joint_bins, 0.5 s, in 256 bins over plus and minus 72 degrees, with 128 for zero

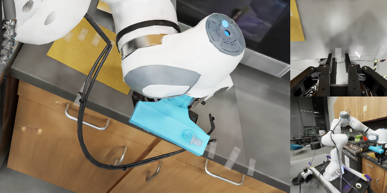R joints 39 46 -79 -140 67 128 -60, 326 -323 168, 0 0 -100, -50 -87 0, 30. Camera 3 2 1008, 39 -33 -86, -13 -95 30

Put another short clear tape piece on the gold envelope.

126 129 131 128 130 129 127 87
